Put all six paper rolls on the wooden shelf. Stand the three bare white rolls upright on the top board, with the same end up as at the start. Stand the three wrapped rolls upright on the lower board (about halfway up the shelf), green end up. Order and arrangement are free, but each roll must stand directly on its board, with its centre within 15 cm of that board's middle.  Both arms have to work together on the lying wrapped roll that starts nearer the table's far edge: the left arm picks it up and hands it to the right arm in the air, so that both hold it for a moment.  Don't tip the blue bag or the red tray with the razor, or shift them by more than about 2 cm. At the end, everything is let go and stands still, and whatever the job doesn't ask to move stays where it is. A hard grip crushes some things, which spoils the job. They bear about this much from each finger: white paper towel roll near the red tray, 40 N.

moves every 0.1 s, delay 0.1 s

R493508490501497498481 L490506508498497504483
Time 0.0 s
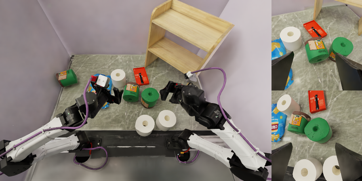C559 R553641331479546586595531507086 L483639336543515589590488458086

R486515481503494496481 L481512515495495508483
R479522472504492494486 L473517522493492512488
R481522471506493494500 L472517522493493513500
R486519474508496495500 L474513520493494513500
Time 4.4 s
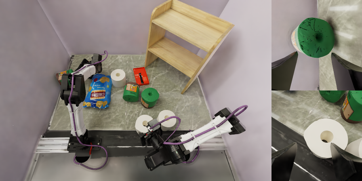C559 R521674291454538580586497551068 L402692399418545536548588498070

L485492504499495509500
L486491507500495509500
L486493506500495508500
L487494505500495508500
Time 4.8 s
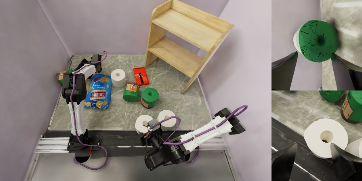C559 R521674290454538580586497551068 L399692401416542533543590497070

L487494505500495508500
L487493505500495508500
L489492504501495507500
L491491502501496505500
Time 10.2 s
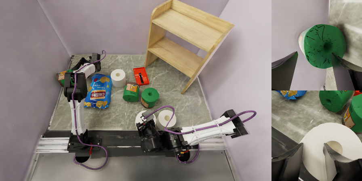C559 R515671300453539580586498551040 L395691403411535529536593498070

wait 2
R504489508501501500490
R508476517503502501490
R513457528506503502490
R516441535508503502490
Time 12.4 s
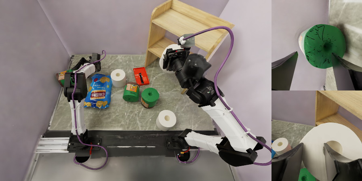C559 R548597361485504599599494516040 L395691403411535529536593498070

R500437549514490504490
R501438549514490504490
R502439549514490503490
R502439549514491504490
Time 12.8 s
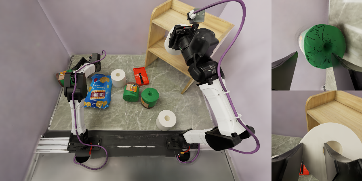C559 R554583379488496599599497512039 L395691403411535529536593498070

R499447544513491503490
R499459541511492502490
R494472535507492501490
R487484533505491500490
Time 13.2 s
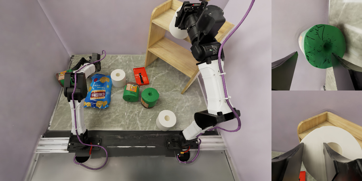C559 R561571395492487599600500508039 L395691403411535529536593498070

R481491530505490500490
R481498525504490500490
R482501521503490500490
R483498515505490500490
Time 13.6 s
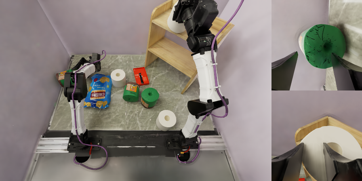C559 R558573405490487599600500510038 L395691403411535529536593498070

R484493510506491500490
R484493508506491500490
R484495510506491500490
R484497510505491500490
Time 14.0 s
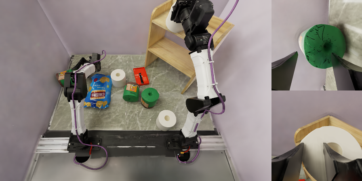C559 R558574408490487599599500510038 L395691403411535529536593498070

R484499509505491500490
R484502509504491500490
R484504510504491499490
R484505508503491499490
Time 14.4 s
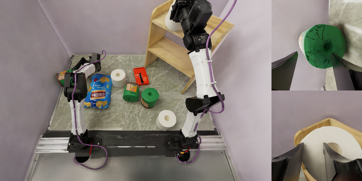C559 R557575410490484598599500510038 L395691403411535529536593498070

R485505506502491499490
R485505504501491499490
R485505502500491498490
R485505502500491498490
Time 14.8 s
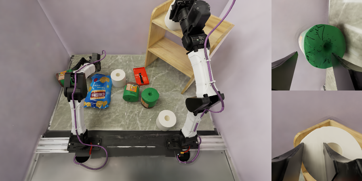C559 R557575411490482598599501510038 L395691403411535529536593498070

R485505502500491498490
R485505502500491498490
R486505501500492498490
R487505501499493499490
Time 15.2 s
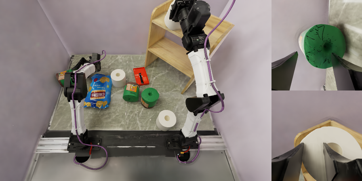C559 R557575412488481597599500512038 L395691403411535529536593498070

R491505500499494499490
R492504500498496499490
R493504500498497499490
R495504500
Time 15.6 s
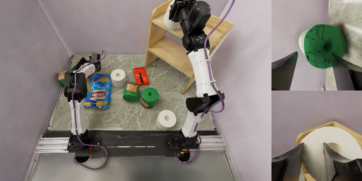C559 R556575412484481597599499516038 L395691403411535529536593498070

R496504500
R497503500
R497503500
R498503500
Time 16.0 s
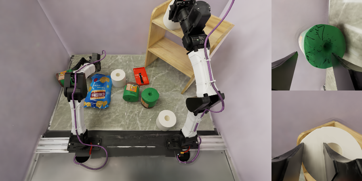C559 R555575412483482597598498517038 L395691403411535529536593498070

R499503501
R499503501
R499503501
R500503501
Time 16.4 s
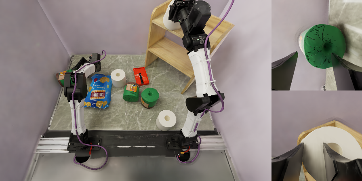C559 R555575412482482597598498518038 L395691403411535529536593498070

R500503501
R500502501
R500502501
R500502501
R500502501
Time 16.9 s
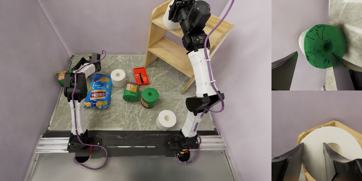C559 R555575412483482597599498517038 L395691403411535529536593498070

R500502501
R500502501500500501521
R500502501500500501521
R500502501500500501520
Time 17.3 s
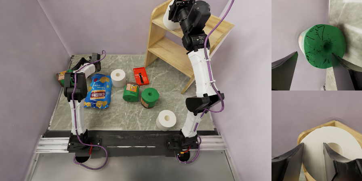C559 R553575411482482597598500519055 L395691403411535529536593498070

R504503502
R507502503
R507502502
R507502501
